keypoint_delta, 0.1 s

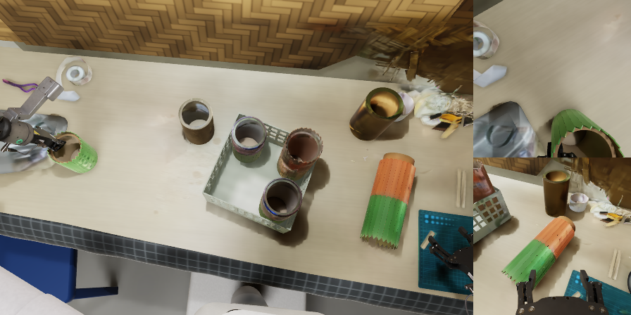R 501 822 38, -22 58 79, 96 0 27, 70. L -504 918 308, 11 98 17, 81 1 -58, 6. Camera 1010, 0 96 27, 100 0 0

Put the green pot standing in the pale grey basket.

L500485500494499503505499496
